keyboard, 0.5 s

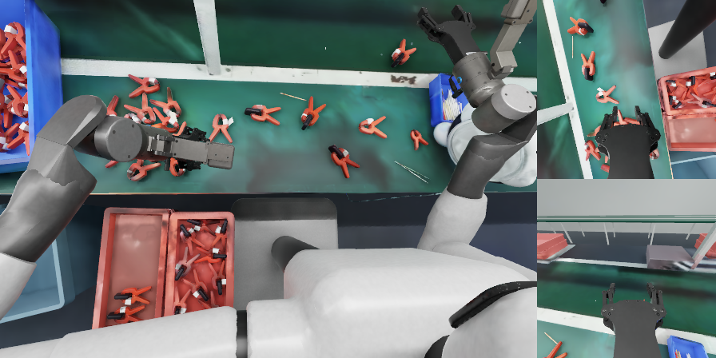R 420 492 428, -15 27 95, 99 0 16, 72. L -86 622 144, 39 91 15, -17 23 -96, 40. Camera 718, 10 99 13, 99 -10 0

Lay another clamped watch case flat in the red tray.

L> d39 f8 w59 k4 q3 j1
